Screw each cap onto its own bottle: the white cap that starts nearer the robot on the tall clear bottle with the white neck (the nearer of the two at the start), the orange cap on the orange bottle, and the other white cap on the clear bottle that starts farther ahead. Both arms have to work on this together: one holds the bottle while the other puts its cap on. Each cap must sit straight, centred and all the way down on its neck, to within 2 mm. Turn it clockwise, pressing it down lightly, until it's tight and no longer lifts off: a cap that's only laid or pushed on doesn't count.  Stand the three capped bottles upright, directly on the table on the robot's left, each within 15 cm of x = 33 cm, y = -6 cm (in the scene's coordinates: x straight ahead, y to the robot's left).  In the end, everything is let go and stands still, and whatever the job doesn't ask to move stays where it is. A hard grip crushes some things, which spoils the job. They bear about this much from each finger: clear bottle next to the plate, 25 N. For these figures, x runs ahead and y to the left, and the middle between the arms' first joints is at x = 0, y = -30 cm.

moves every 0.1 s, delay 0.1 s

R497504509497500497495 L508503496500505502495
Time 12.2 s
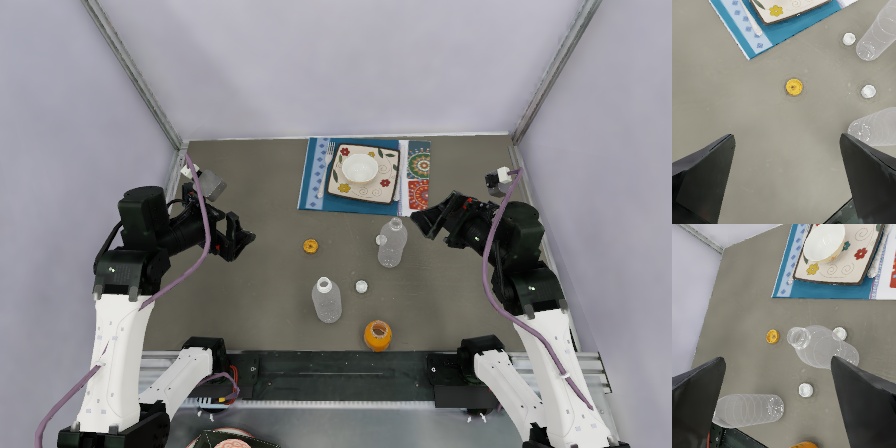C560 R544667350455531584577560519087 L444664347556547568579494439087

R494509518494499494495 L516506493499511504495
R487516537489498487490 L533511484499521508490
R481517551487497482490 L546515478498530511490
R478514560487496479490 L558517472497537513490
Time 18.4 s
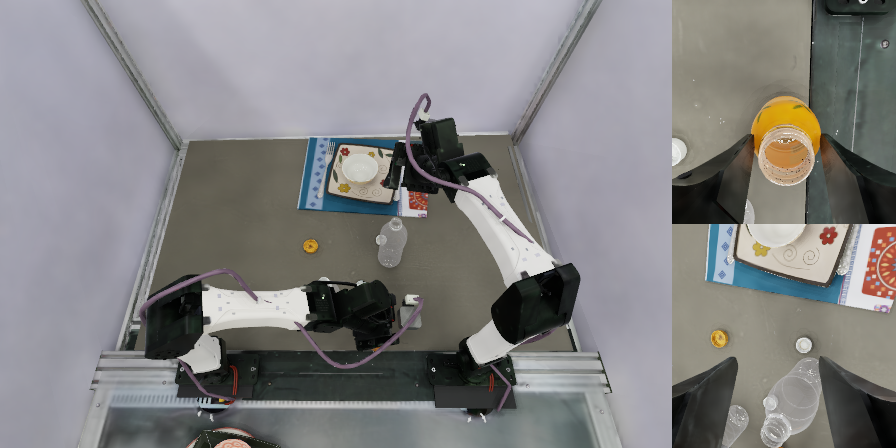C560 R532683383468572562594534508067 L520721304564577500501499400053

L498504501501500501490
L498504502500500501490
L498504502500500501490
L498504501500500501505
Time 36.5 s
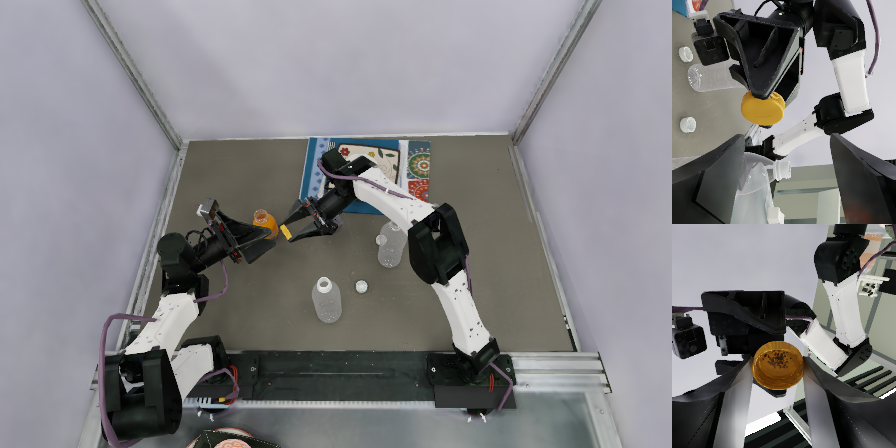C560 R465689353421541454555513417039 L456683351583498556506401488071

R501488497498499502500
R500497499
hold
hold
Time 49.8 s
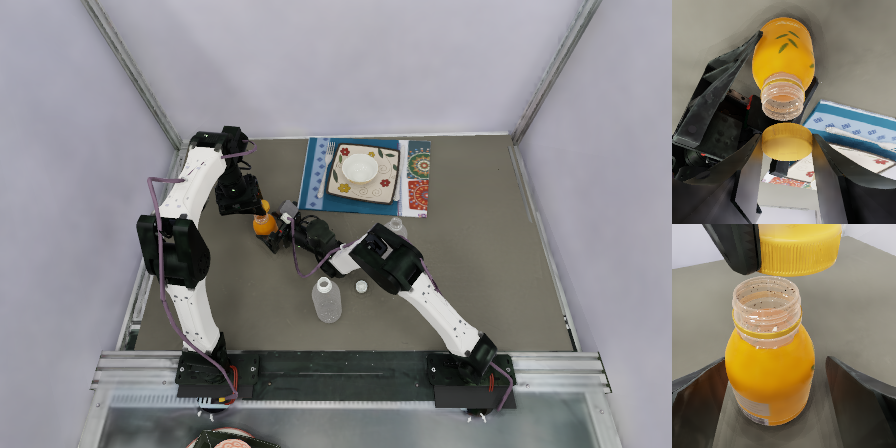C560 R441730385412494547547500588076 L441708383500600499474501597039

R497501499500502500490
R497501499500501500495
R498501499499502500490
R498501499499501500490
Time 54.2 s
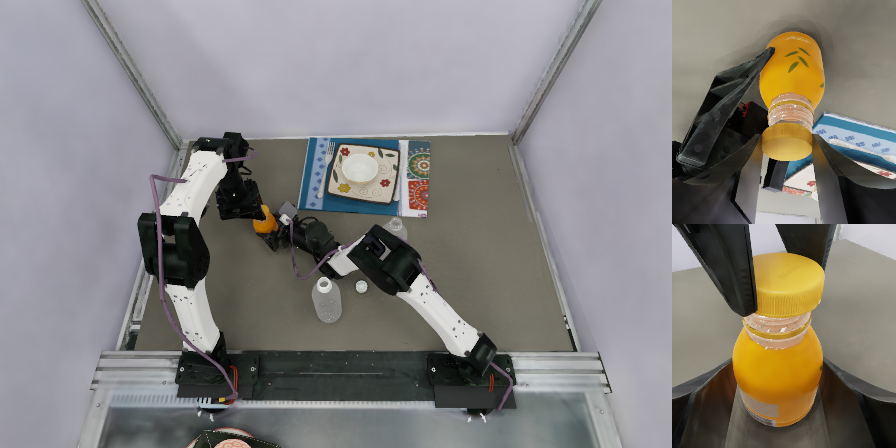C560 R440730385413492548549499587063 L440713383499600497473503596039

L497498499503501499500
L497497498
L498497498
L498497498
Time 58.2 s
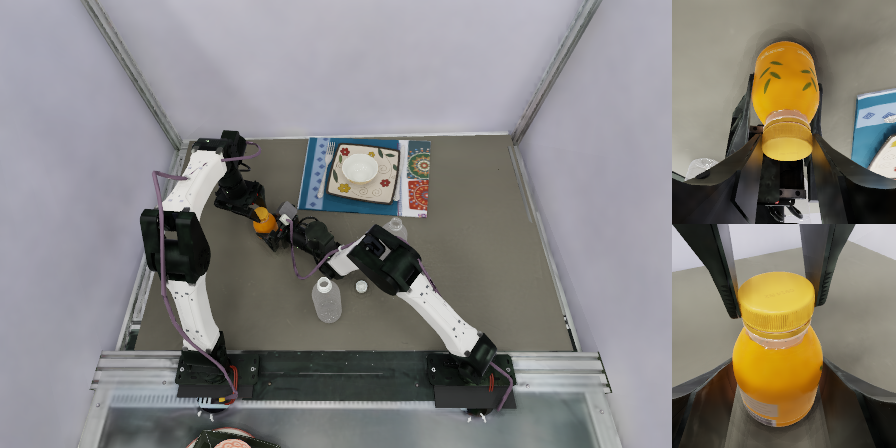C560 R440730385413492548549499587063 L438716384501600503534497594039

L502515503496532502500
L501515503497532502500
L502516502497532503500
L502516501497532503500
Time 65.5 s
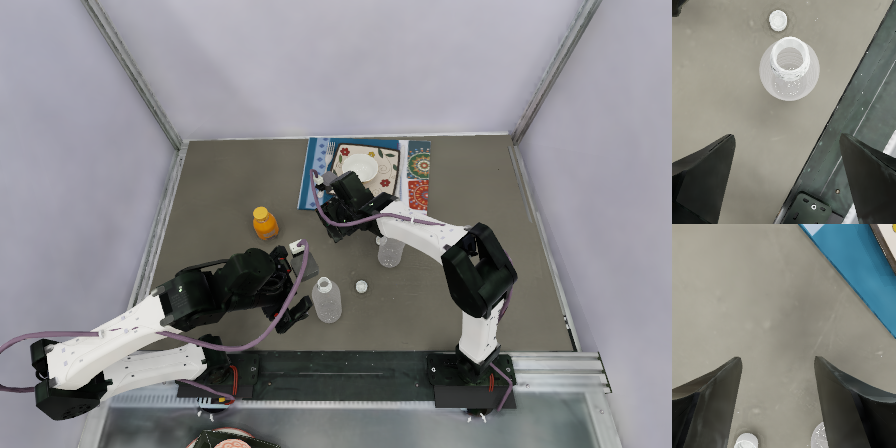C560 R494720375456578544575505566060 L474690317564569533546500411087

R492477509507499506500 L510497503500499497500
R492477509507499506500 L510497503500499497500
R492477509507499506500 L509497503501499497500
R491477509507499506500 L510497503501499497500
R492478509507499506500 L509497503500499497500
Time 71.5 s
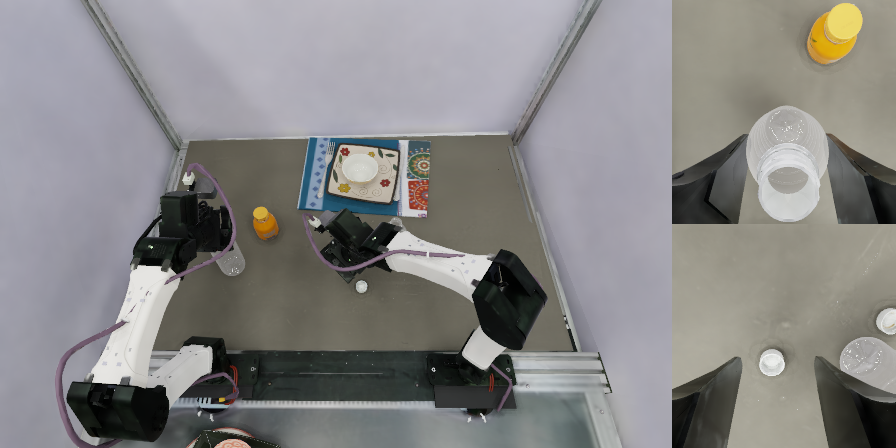C560 R503721347468588535567495574060 L421694358500572570600501499061

R517537477489497492500 L486521511506495499500
R513528484492498493500 L493522507504498499500
R511523488494499494500 L496515507505499499500
R511523489494499494500 L497508508506500499500
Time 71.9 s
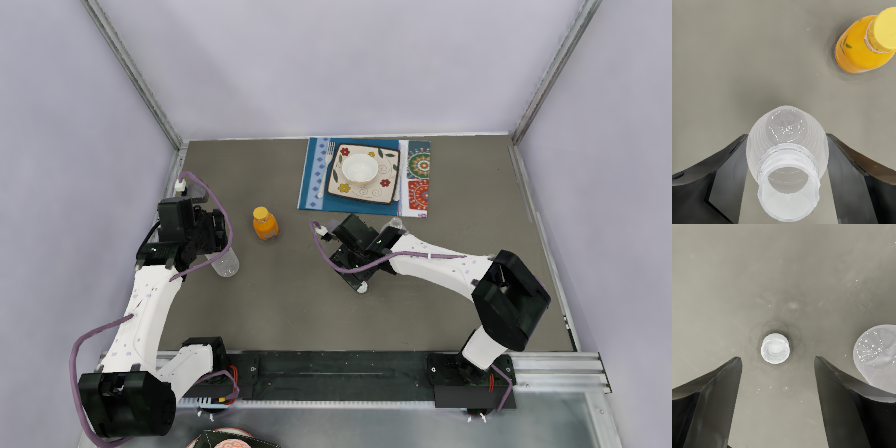C560 R506725343468591528565499576060 L416703360496572570600501506061

R512523489494499493500 L498502508506500499500
R513523488494500493500 L498499505505500499500
R513523488494500493500 L498499502
R513523488494500493500
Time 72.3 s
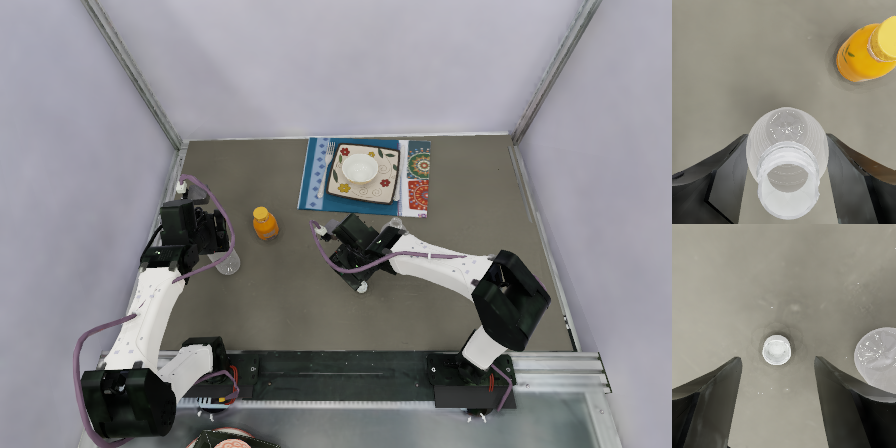C560 R505725343468590528565500576060 L415704362495569573600500506061

R513523488494500493500
R513523488494500493500
R513523488494500492500
R512521490495500493500
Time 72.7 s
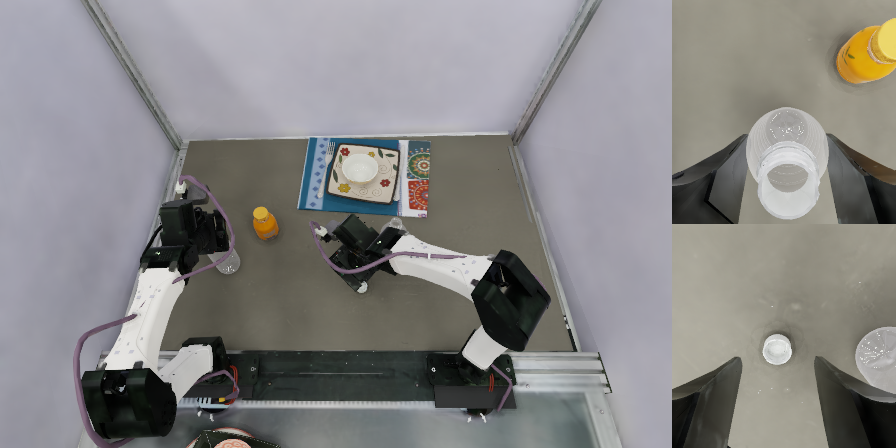C560 R506726342468591527565500576060 L415704362495568573600500506061

R509515493496500494500
R507510494497500496500
R506508495498500496500
R506508495498500496500
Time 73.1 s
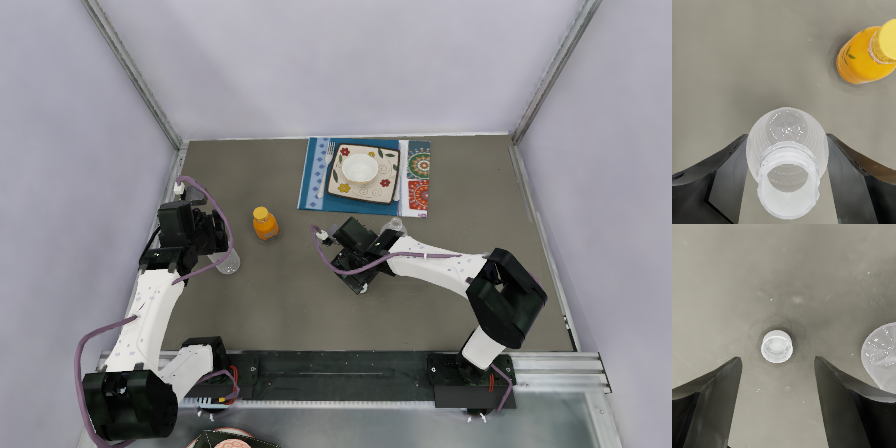C560 R507729341471592525565500576060 L415704362496568573600499506061

R507508495498500496500
R506508495498500497500
R506508495498500496500
R506508495498500496500
R506507496498500497500
R506507496498500497500
R506507496498500497500
R506507495498500497500
R506507495498500497500
R505507496498500497500
R504506497498500497500
R504505497498500497500
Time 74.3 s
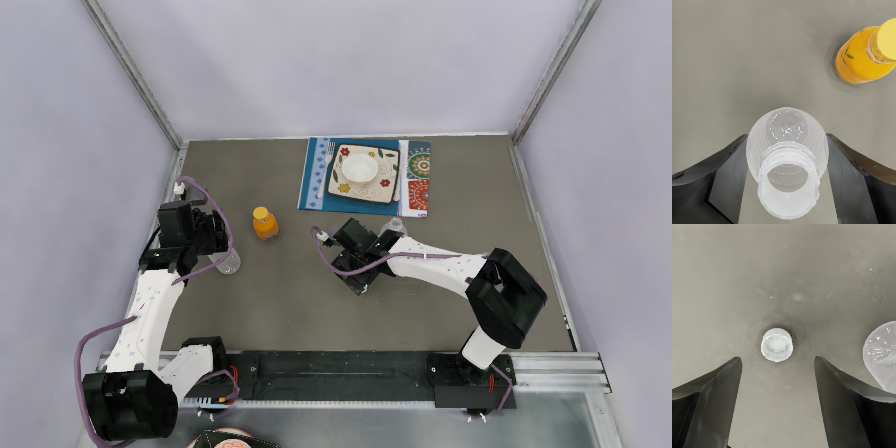C560 R508730341471593524565500576060 L415704362496568574600499506061

R504505497498500497500
R504505497498500497500
R504505497498500497500
R504505497498500497500 L501500500
R504504497 L501500501
R504504497 L501500501500500501527
R504503497 L501500501500500501527
R504503498 L501500501500500501522
R504502498
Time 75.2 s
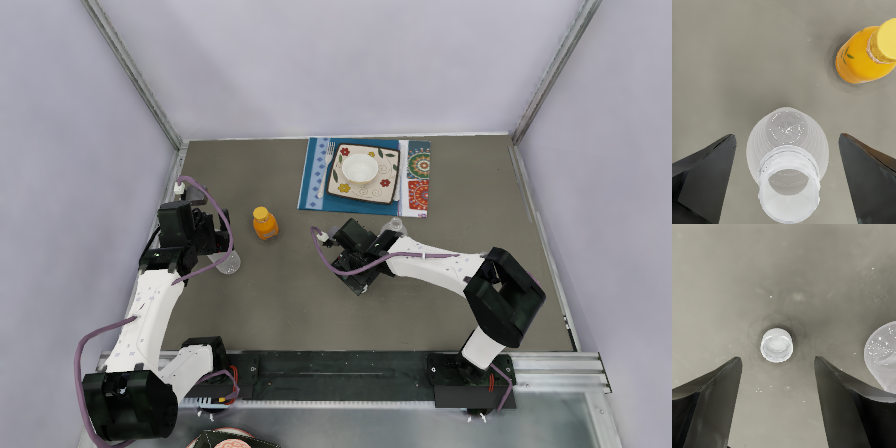C560 R508730341472593524565500576060 L415704362496568574600499506086

R504502498
R504503497
R503502497
R503506497 L501492493
R502510497 L502484486
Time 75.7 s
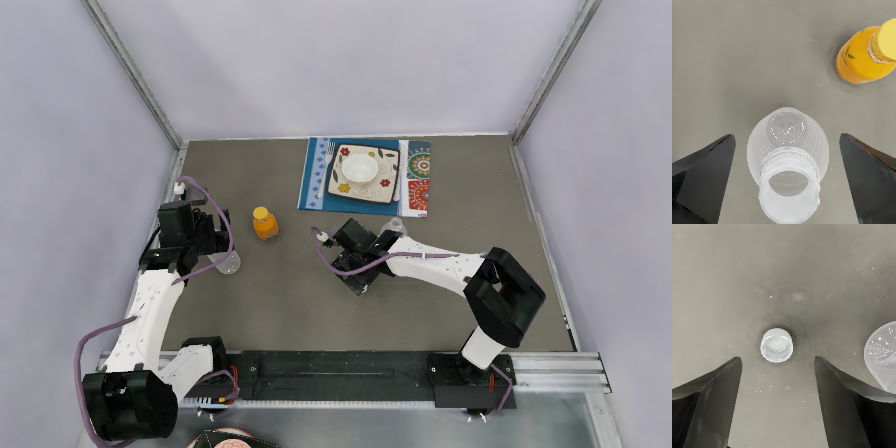C560 R508730341472593524564500576060 L415704362496568574600499506087

R502516497 L502466471
R501520497 L503451458
R501522497 L516447454494500487495
R499520499 L530456452486501474495
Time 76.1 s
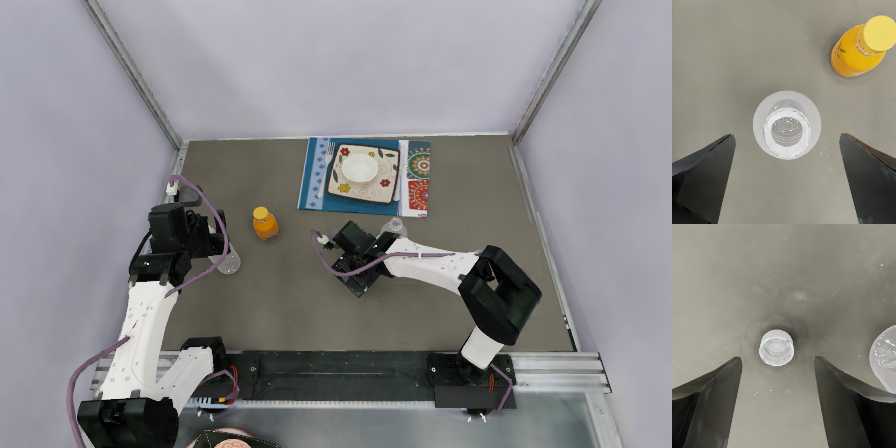C560 R509734340474594522564500576060 L415693355496564576600500506087

R498516500 L550474465482504458490
R497512501 L566488477481507447490
R498508500 L578490491489511441490
R498506500 L583479502498513438490
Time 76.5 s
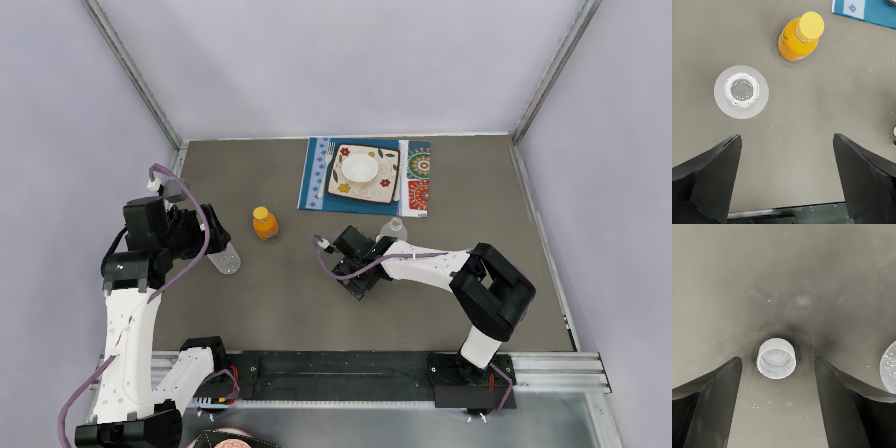C560 R509738340474594522564500576060 L426682349519567572595470503075

R499505499 L580468510503513438490
R500505499 L576461514505513438493
R500505498 L569455510502515440500
R501504498 L563453504498517441500
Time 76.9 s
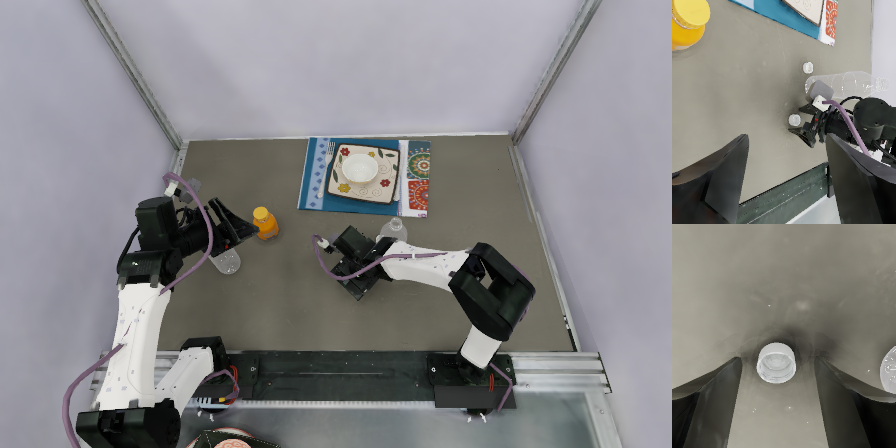C560 R508739340473594523564500576060 L447680352556547568566425497064

R501504498 L553453494493519446500
R501504498 L545457487490522451500
R501504498 L534464481488521460500
R501504498 L526470478487521467500
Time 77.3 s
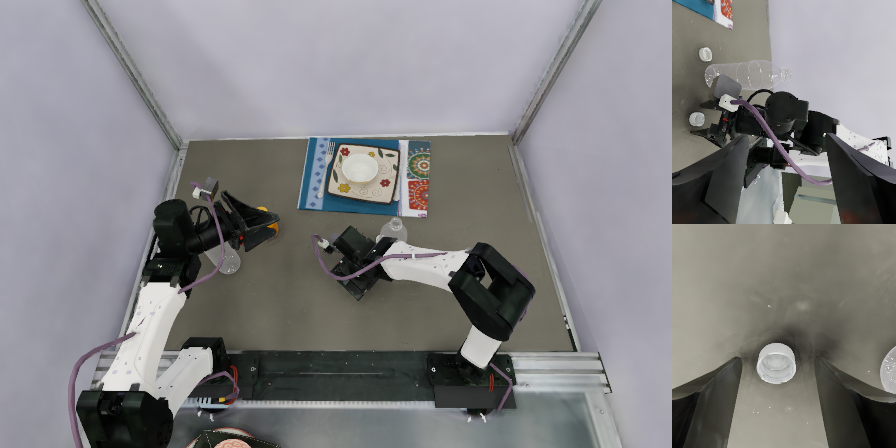C560 R508739340473594523564500576060 L462672352581517557522403498064

R501504498 L517477479489517476500
R501504498 L512481481491515483500
R500503498 L507487486494511490500
L504493490495508494500
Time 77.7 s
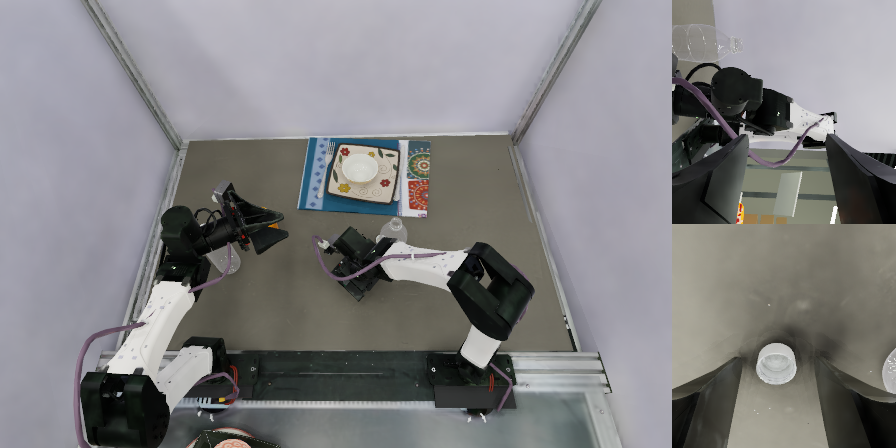C560 R508740340474594522564500576060 L467666348590502545500400505064

L503498493496505497500
L502501495496504498500
L502503496496503499500
L501503496496503499500
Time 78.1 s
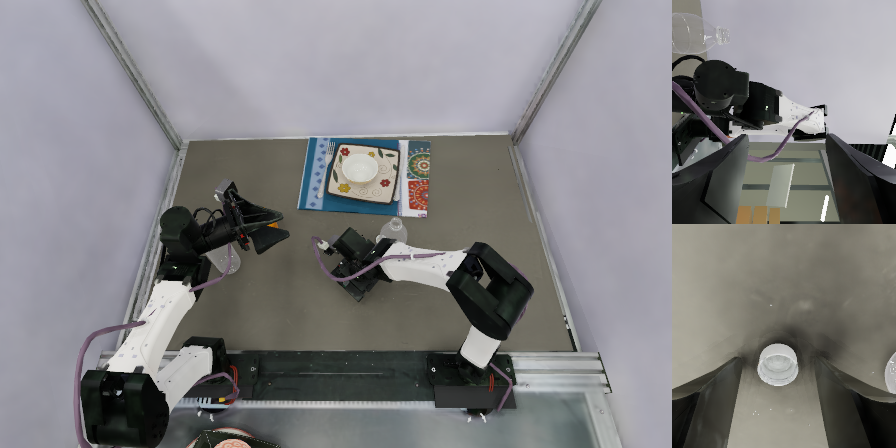C560 R508740340473594522564500577060 L467664347591499542497400506064

L501504496496503499500
L501504496496503499500
L501504496497503499500
L501504497497503499500
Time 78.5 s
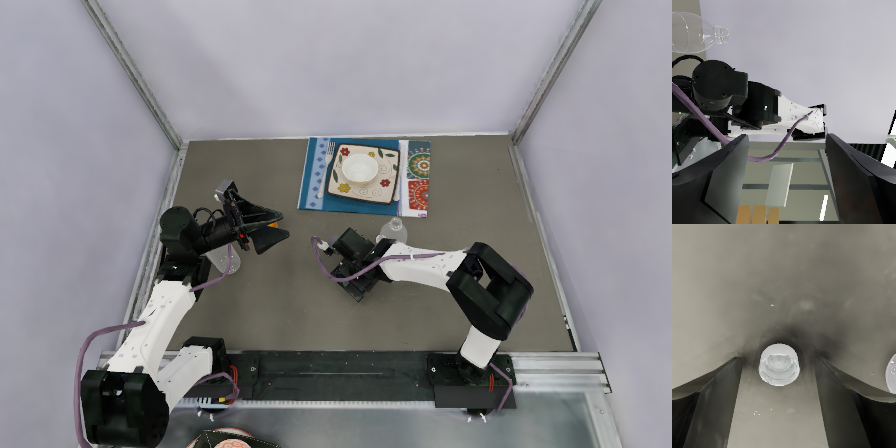C560 R508740339473594522564500577060 L467664347591499542496400506064

L501504497497503499500
L501505497496503499500
L501505497496503500500
L501506497496503500500
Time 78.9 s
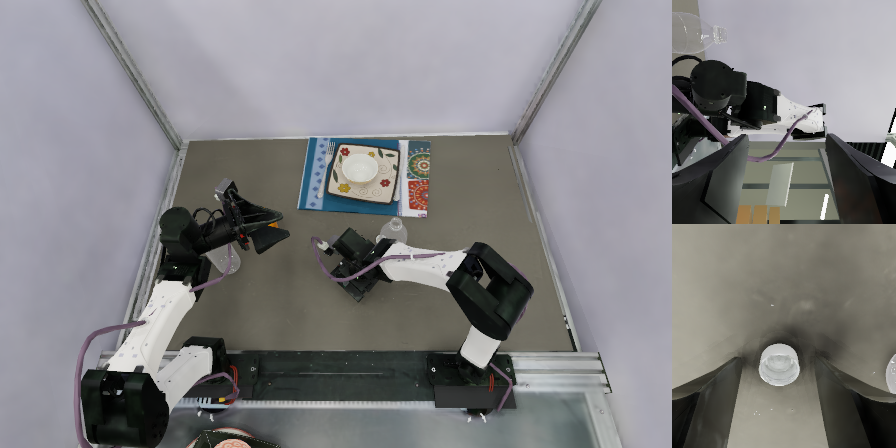C560 R508740339473594522564500577060 L467664347591498541496400505064

L501506497496503500500
L501505497496502500500
L501505497496502500500
L501506497496502500500
L501505497496502500500
L501505497496502500500
L501506497496502500500
L501505497496502500500
L501505497496502500500
L501506497496502500500
L501505497496502500500
R500499500500500500494 L501505497496502500500
R500499500500500500494 L501506497496502500500
R500499501500500500488 L501506498496502500500
R500499501500500500488 L501505497496502500500
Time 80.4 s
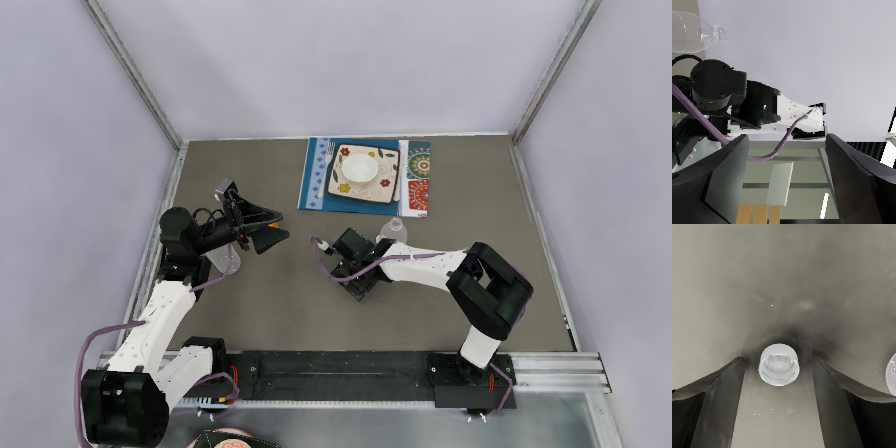C560 R508740339473594522564500577054 L468664347591498541496400505064

R500499500500500500488 L501505497496502500500
R500499501500500501488 L501505497496502500500
R500500500500500500488 L501506498496502500500
R500499500500500500488 L501505497496502500500
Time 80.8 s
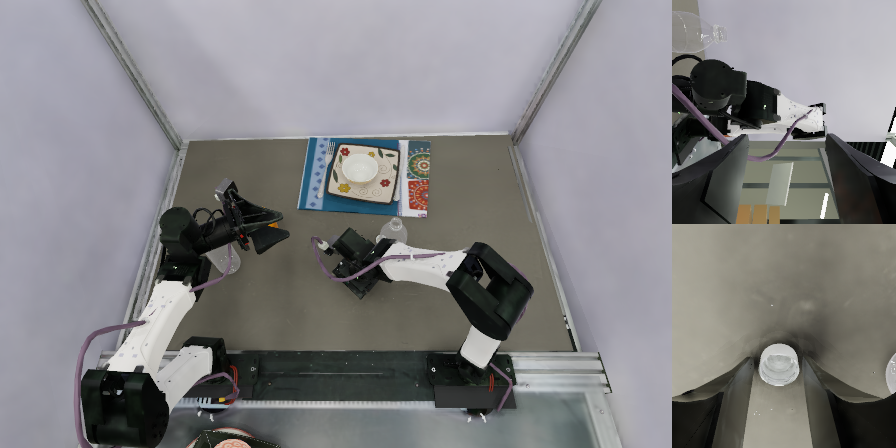C560 R508740339473594522564500577037 L468664347591498541496400505064

R500499501500500500488 L501505497496502500500
R500499501500500500488 L501505497496502500500
R500499500500500501488 L501505497496502500500
R500499500500500501494 L501505498496502500500
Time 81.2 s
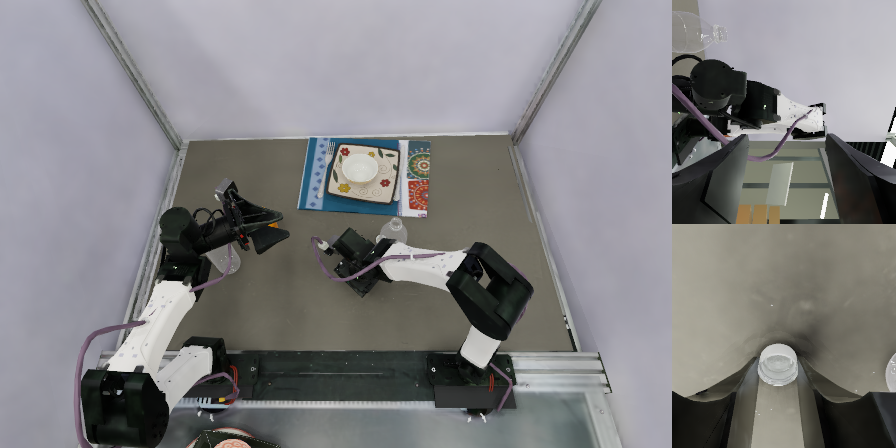C560 R508740339474594522564500577029 L468664347591498541496400505064

R500500500500500500494 L501505498496502500500
R500488500500500500494 L501504498497502500500
R500476500500500501504 L500504499497501500500
R490455504502500510500 L500503499
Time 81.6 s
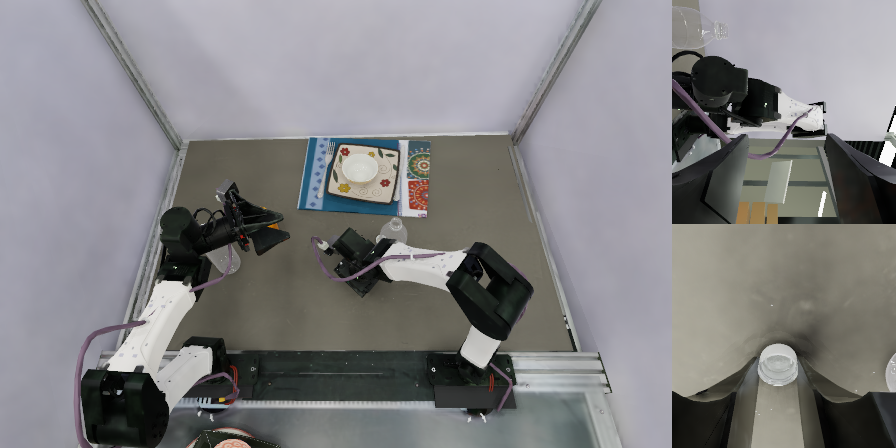C560 R508740339474594522564500577029 L468664346592499540496400507064

R478435508504500519500 L500503500
R460422516510498536500 L500503500
R448421519512496548500 L500503500
R447423516514492555500 L500502500
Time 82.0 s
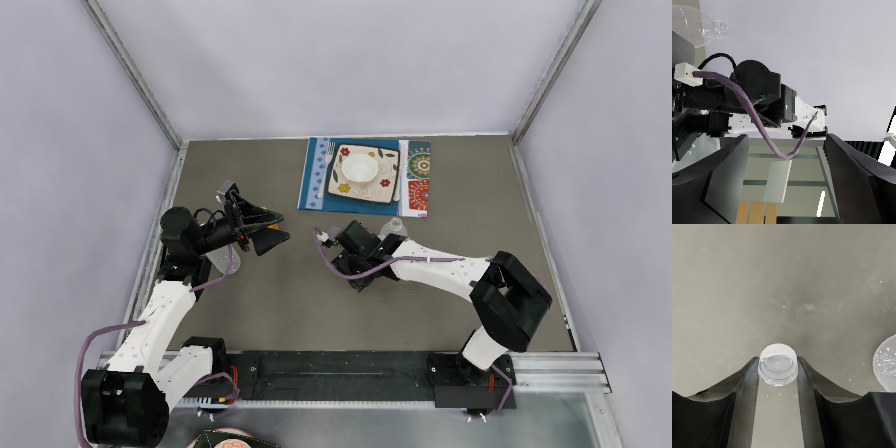C560 R503726341459587527563506577029 L468665346592499540496400508064

R449426513516489557500 L500502500
R454419509519486557500 L500502500
R456405508522484558500 L500502500
R464391506526483557500 L500502500
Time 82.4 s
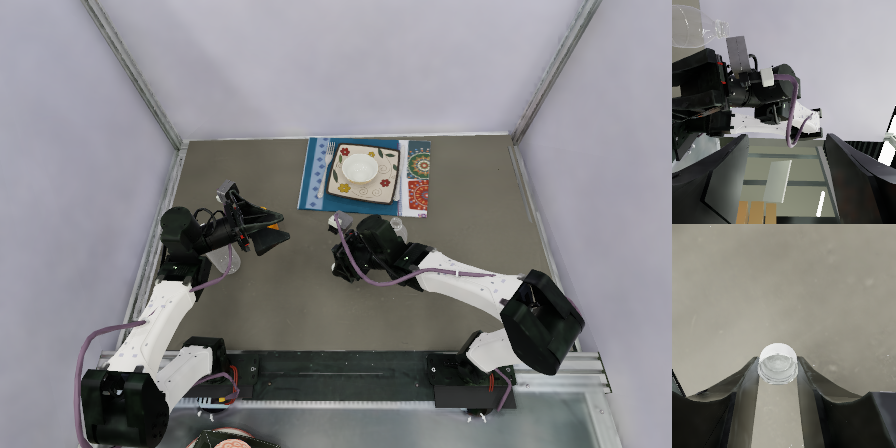C560 R492713344423556532552524582029 L468665346592499540496400508064

R472383504528483556500 L500502500
R482384497530482551500
R490388492531482547500
R488404488529484539500
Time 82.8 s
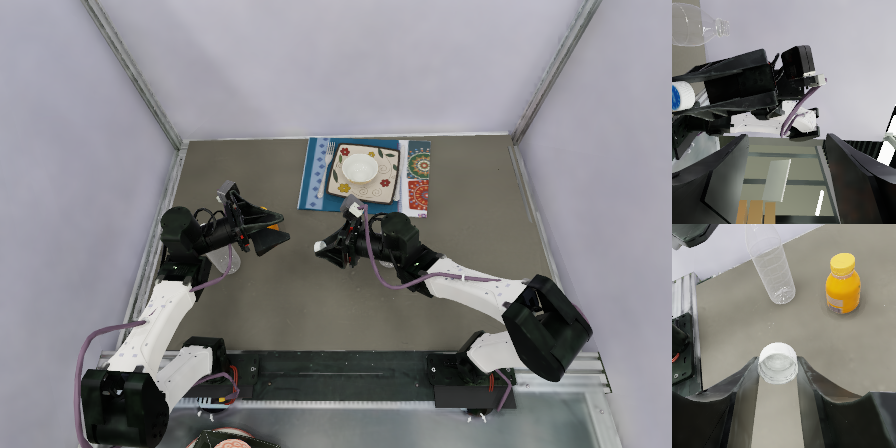C560 R484689346404508528529526592029 L468665346592500540496400508064

R485422486525486532500
R482448488518490522500
R480460491514493516500
R486463494512496512500
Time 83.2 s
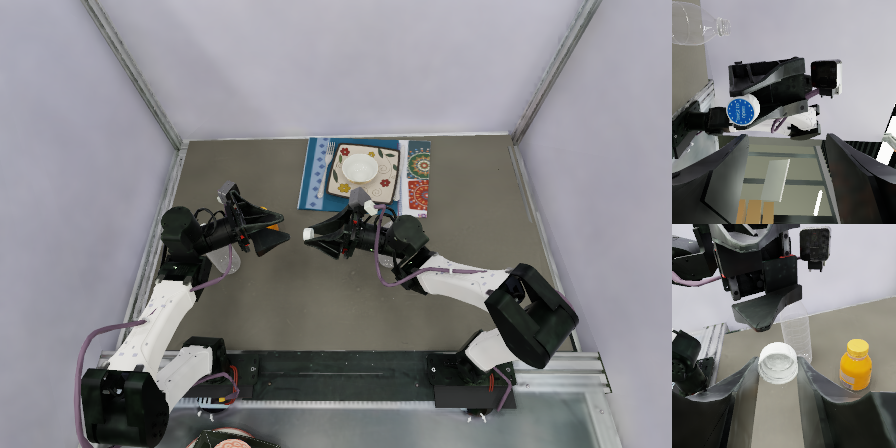C560 R478674345404479517514515598029 L468665346592500540496401509064

R493467497510498509500
R499473500508499507500
R500477500506499505500
R500478501506499505500
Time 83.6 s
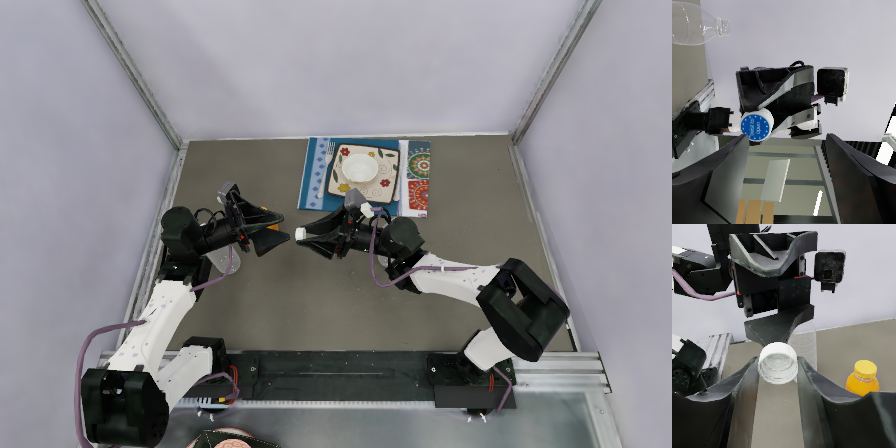C560 R476671344404474513511512599029 L468665346592500540496401509064

R500479501505499505500
R500480501505499504500
R500480501505499504500
R500481501505500504500
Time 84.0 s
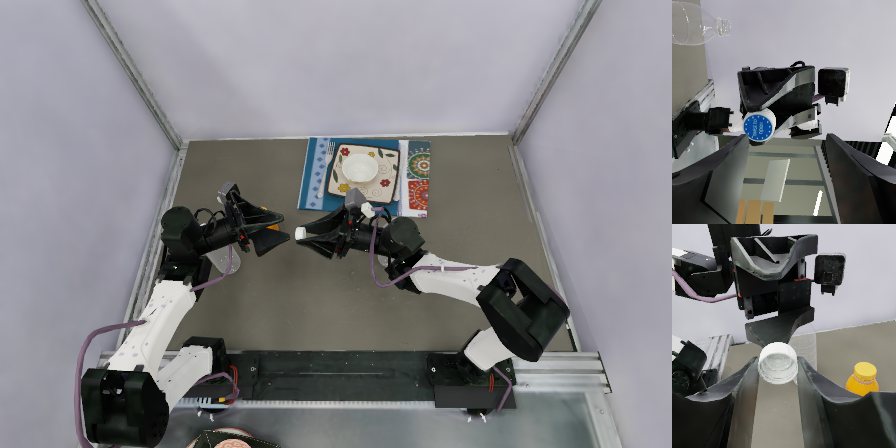C560 R476670344405473513511511599029 L468665346592500540496401509064

R500481501505500504500
R500481501505500504500
R500481501505499504500
R500481501505499504500
R500483501505499504500
R500486500504500503500
R500488501504500503500
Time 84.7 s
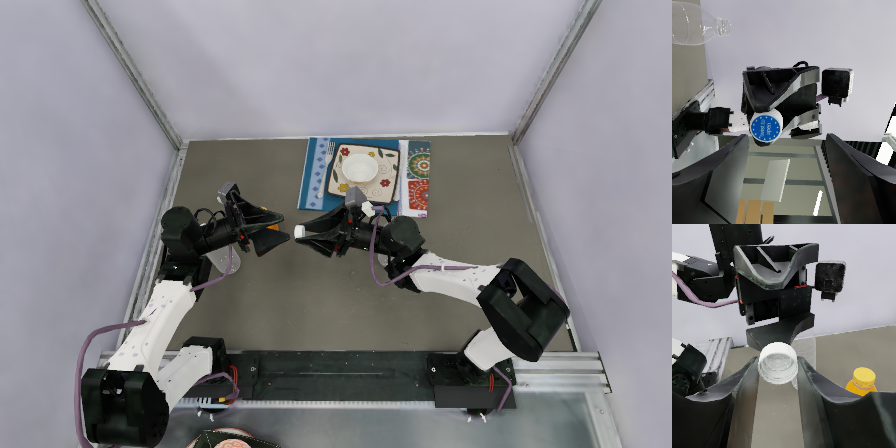C560 R476668344405472513510510599029 L468665346592500540496401509064

R500488501503500502500
R500488501503500502500
R500489501503500502500
R500489501503500502500
R500488501503500502500
R500488501503500502500
R500488501503500502500
R500488501503500502500
R500488501503500502500
R500490500503500502500
R501494500
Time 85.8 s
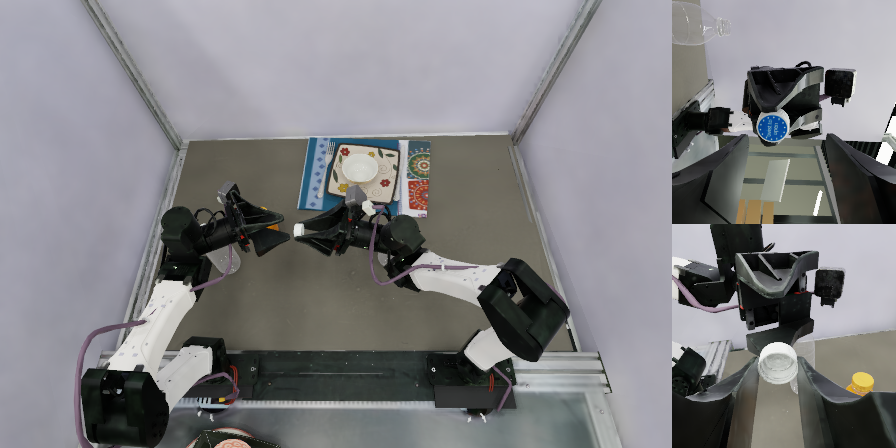C560 R475667344405471512510509599029 L468665346592500540496401509064

R501497499
R501498499
R501498499
R501498499 L504502499
R501498499 L508503499
R501498499 L514503498
R501498499 L518502499
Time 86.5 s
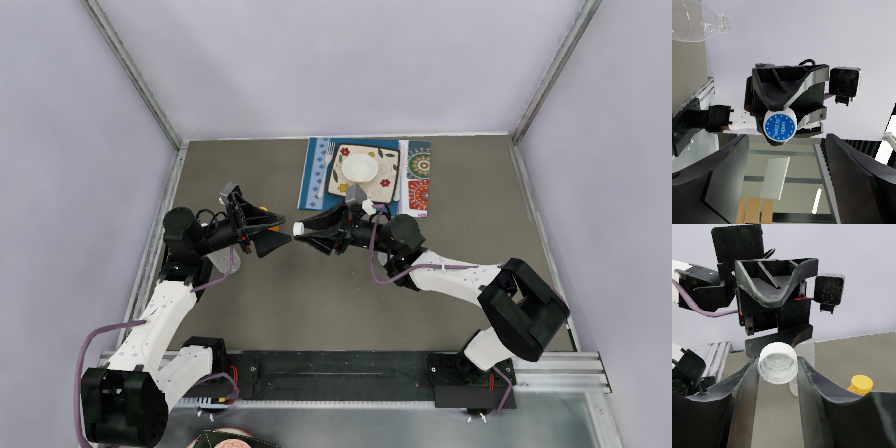C560 R475666344405470512510508599029 L469666345593500538496401510064

R501498499 L517500501
R501498499 L515499504502497500500
R501498500 L510497505503496499500
R501498500 L507496505503496499500
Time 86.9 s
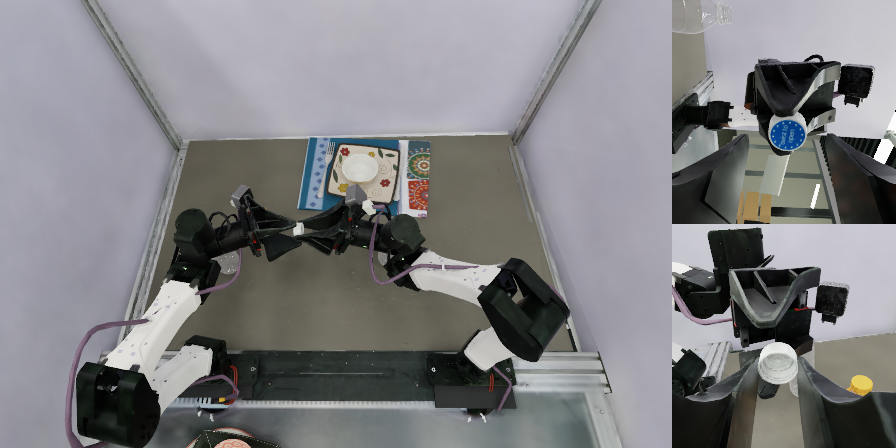C560 R475666344405470512510508599029 L474667344593501536497401512064

R501498500 L504495505503497499500
L502495504503497499500
L501495504503498499500
L501494503503498499500
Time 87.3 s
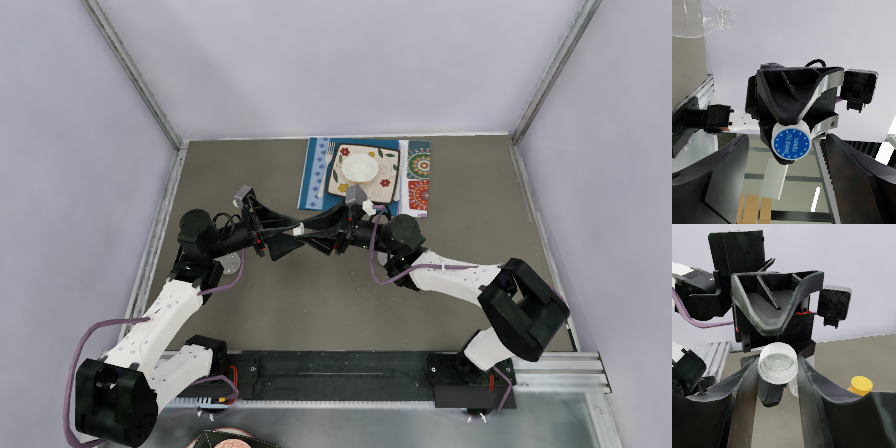C560 R475666344405470512510507599029 L476668344593501537497401512064

L501495502503498499500
L501495502503498499500
L501495502503498499500
L501495501
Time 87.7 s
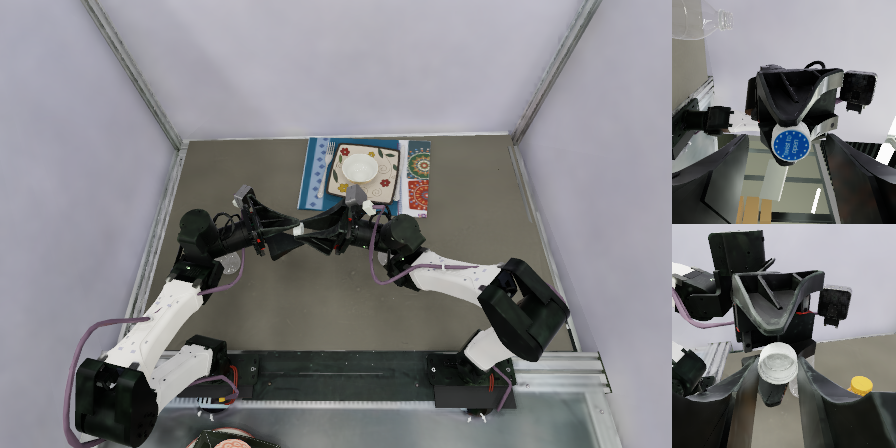C560 R475666344405470512510507599029 L476668345593501538497401511064

L501494501
L501495501
L501494501
L501494501
L501494501
L501494501
L501494501
L501495501
L500495501
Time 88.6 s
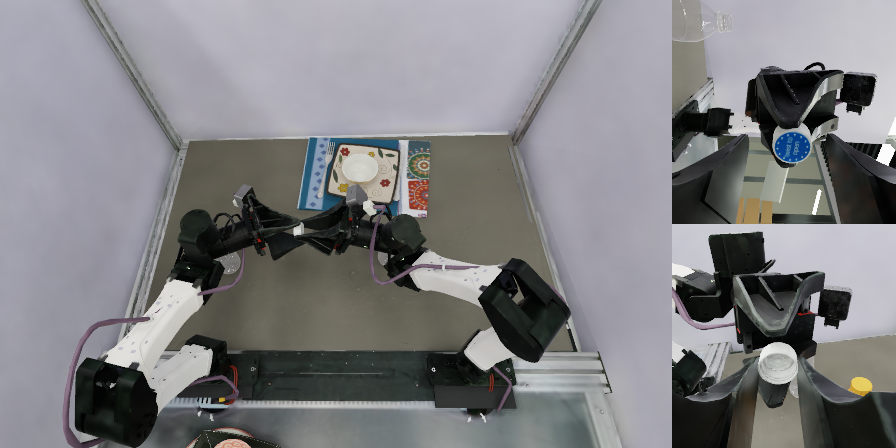C560 R475665344405470511510507599029 L476667345592501538496401510064

L500497500
L500497500
L500498500
L500498499
L500498499
L500498499
L500498499
L500498499
L500498499500500500494
L500498499500500500494
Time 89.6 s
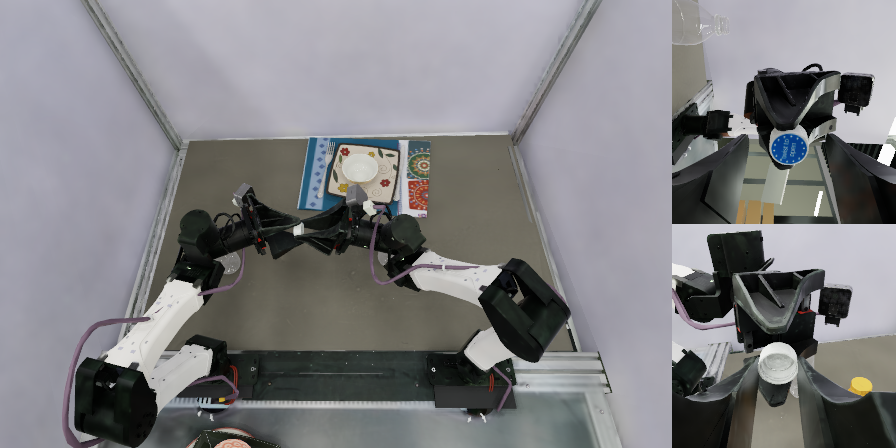C560 R475665344405470511510507599029 L476667345592500539496401509063

L500498499500500500488
L500499500500500500488
L500499500500500500488
L500499500500500500488
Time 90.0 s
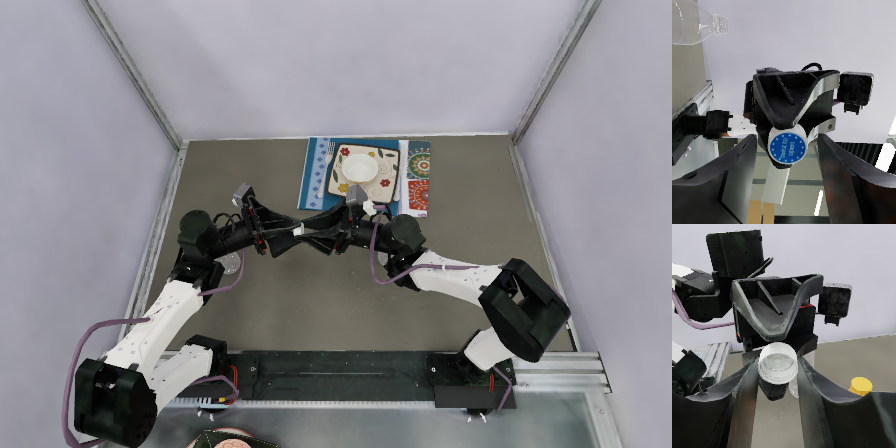C560 R475665344405470511510507599029 L476667345592500539496400509048

L500499500500500500488
L500499500500500500488
L500499500500500500488
L500499500500500500488
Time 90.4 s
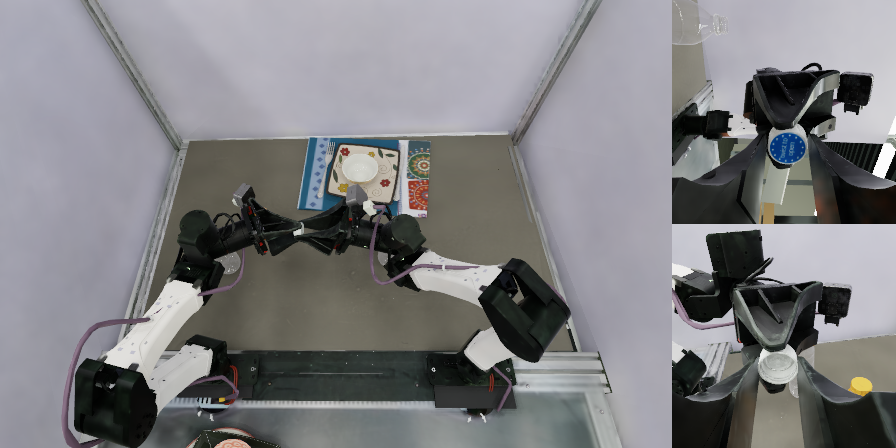C560 R475665344405470511510507599029 L476667345592500539496400509033

L500499500500500500488
L500499500500500500488
L500499500500500500494
L500499500500500500494
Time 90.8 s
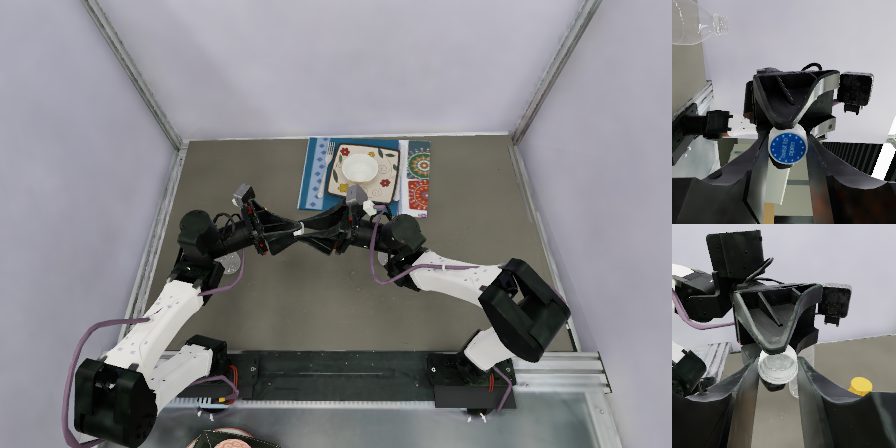C560 R475665344405470511510507599029 L476667345592500539496400509030

R500501500500500500514 L500499500500500500494
R500501500500500500511 L500499500500500500504
R500501500500500500509
hold
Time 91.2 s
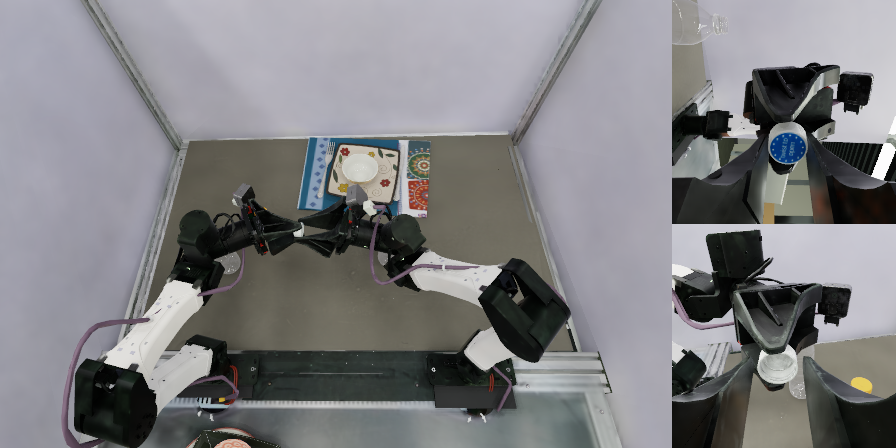C560 R475665344405470511510507599040 L476666345592499539496400509030

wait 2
R511500499 L494503505499496503500
R522500498 L489505510497492505500
R517514497498502497500 L478510518496484512500
R508531496495504495500 L468514525495477517500
